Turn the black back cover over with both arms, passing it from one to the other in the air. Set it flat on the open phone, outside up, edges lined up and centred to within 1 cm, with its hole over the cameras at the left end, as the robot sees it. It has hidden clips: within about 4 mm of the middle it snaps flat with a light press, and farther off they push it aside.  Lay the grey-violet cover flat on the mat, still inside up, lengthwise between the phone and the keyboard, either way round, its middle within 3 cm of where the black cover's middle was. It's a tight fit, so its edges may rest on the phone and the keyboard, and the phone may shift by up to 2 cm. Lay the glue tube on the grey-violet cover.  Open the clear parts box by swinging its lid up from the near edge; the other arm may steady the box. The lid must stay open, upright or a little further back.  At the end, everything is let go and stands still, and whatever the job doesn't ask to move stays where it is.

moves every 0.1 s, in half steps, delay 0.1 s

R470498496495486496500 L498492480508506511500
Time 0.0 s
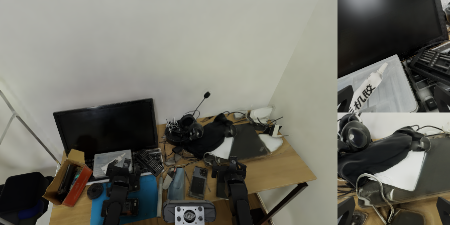C546 R564711371500536593600501500099e574708251 L447710370497535594595531491099e429705250

R438500490490474490500 L498484458516512521500
R447492495495478491500 L497494456510510518500
R447486495498478492492 L496498454510510519500
R435488494494472489492 L499484455518512524500
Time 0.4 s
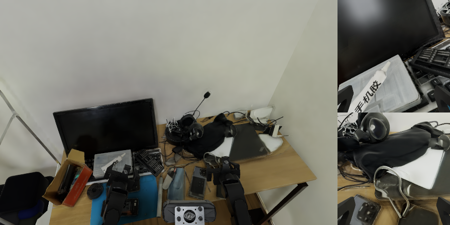C546 R555712369490543590599496513098e576708252 L447707365499526597591541490099e425703244

R447484499498476492496 L498492458510510518500
R446480502498476492496 L499498455510510518500
R437486498494472489500 L500482454517514523500
R445482500499478494500 L499494457509510516500
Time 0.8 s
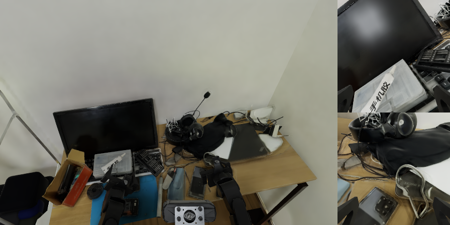C546 R544712367477549584594490531089e580707255 L446704358503513599583555490099e421700237

R445480500497478495500 L498496458510510518500
R434488495493470490500 L501486456518514524500
R445484500498476492500 L499498460510510518500
R448484501498478492492 L499504460507510517500
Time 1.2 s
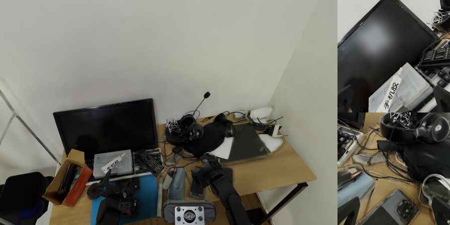C546 R532711366466555577587487548087e581706261 L446701350509504600574566491099e416695230

R437492493492472489492 L502492458517512523500
R444488498496478493500 L498502462510510518500
R446486504497478495500 L499508464507510517500
R434498492491472491500 L498498462515512524500
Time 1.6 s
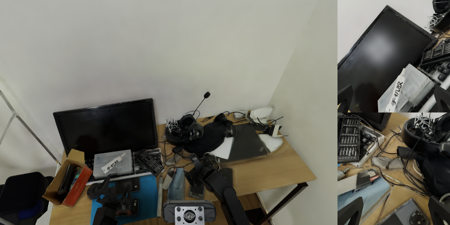C546 R522709364458560568577483562079e581706269 L446699344516494599565576494099e413691224

R443496499493478492500 L494510467508508519500
R445492503494478494492 L493518465507508517500
R428500493491470491492 L495508462515512524500
R440496498494478494495 L492516468506508519500
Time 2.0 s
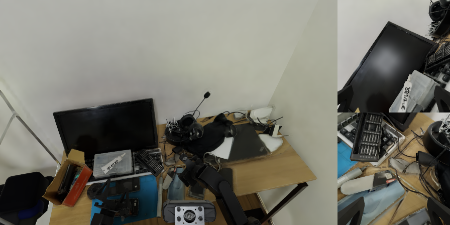C546 R512709362452567556564482575074e581704277 L447696338525485596554584499099e410688221

R439496501494478494500 L490520469506508519500
R429504491488472491500 L493510465516512525500
R440500498492478493500 L489516472508506519500
R437498502494478494492 L487522471505506518495
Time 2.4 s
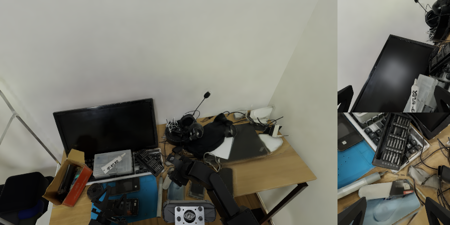C546 R501709361448573544549483586071e577702287 L447697332534479592542591505099e408685218

R432512492490470490492 L493512465515512524495
R441508496492478493500 L490516473508508519500
R438504499493478492500 L488520474508506519500
R433518491490472490500 L494512464515510524500
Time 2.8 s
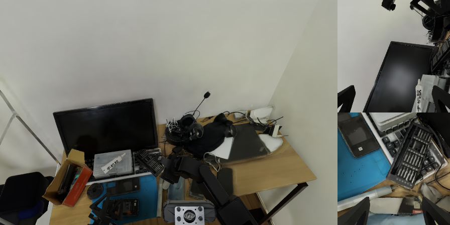C546 R491709360446578532533485593063e571699297 L446697326542475587531594512094e407683216

R440514498492478493500 L487516473508506519500
R440516498492478493493e475466559 L487518473506508519500
R436528491489474488493e473460567 L494512467513512525500
R451528497492478486495 L489514472510508519500
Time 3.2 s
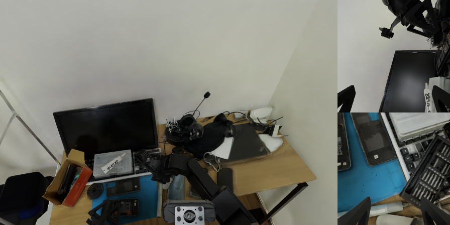C546 R479713358446582518516489598058e566695306 L446697321552471581519596522094e406682215

R445528496493478490500 L489518472508506519500
R441534489491476491500 L493514470510508519500
R442534493490478490500e454456554 L490512473510508518500
R463516499494488494500e475462543 L491514484502506512500
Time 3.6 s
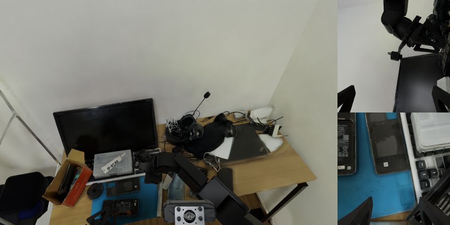C546 R469718356450586505499493600056e560689315 L446698316560470574509595531094e405680214

R480518504498490492492 L492512486501504511500
R475518495494488494492 L495508482504504512500
R470518496494490494495 L493510483504504512500
R468508499496490497500 L492510486503504510500
